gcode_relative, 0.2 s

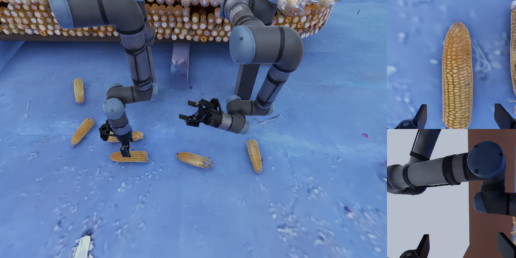R -457 61 367, -5 90 43, -2 43 -90, 87. L -479 336 95, 0 0 -100, 100 2 0, 87. Camera -1083 25 1047, 61 -1 -79, 0 -100 1

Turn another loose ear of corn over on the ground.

T2 G91 G1 X0.3 Y0.0 Z0.1 A0.0 B0.0 C0.0 S87.1
